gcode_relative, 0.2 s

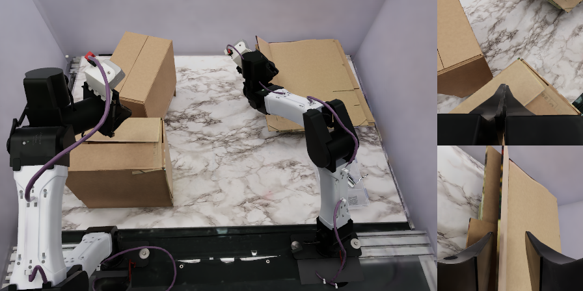R 557 -176 157, 93 -25 -28, 6 -65 76, 40. L 246 219 346, 69 -59 -42, -65 -76 0, 0. Camera -193 53 933, 50 -6 -86, -5 -100 4

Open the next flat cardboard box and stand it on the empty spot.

T1 G91 G1 X-0.1 Y0.8 Z-0.5 A0.0 B0.0 C0.0 S39.9
